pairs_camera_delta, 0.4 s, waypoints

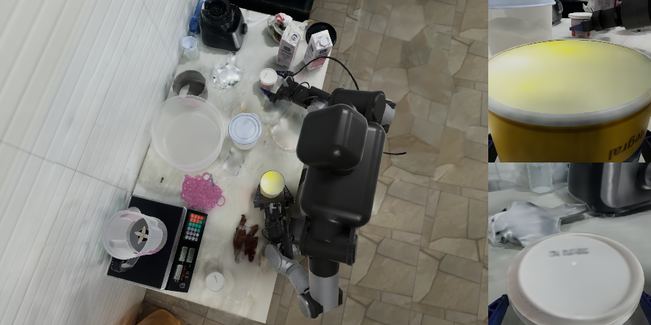R 114 -386 1548, -80 -49 34, 57 -80 18, 103. L 117 99 1417, -9 -95 30, 100 -10 1, 103. Camera 1460, -1 -23 -97

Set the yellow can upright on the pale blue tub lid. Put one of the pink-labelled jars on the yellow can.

R: position x=-1 y=-1 z=+0 grip=-4 | L: position x=+0 y=-2 z=+1 rotation rx=+0.2 ry=+0.1 rz=+0.0 grip=-4
